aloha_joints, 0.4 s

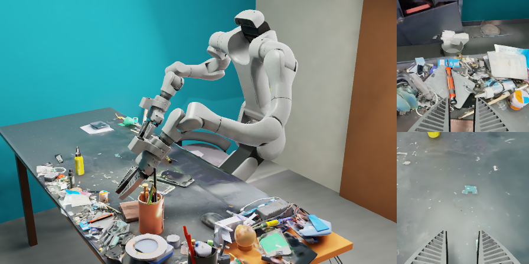R joints -120 -39 37 -144 87 -62 -39, 203 -363 58, 56 -1 -83, -5 -100 -2, 44. L joints 46 27 24 -103 -73 62 46, 524 127 87, 67 -14 -73, -15 -99 5, 36. Base. Camera 1066 1444 830, -52 -78 -34, -83 55 0
[0.799, 0.475, 0.415, -1.796, -1.281, 1.076, 0.801, 0.30, -2.088, -0.683, 0.652, -2.520, 1.514, -1.084, -0.681, 0.36, 0.000, 0.000, 0.000]

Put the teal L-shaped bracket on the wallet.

[0.799, 0.476, 0.415, -1.796, -1.280, 1.075, 0.801, 0.30, -2.114, -0.726, 0.678, -2.500, 1.626, -1.060, -0.773, 0.37, 0.000, 0.000, 0.000]
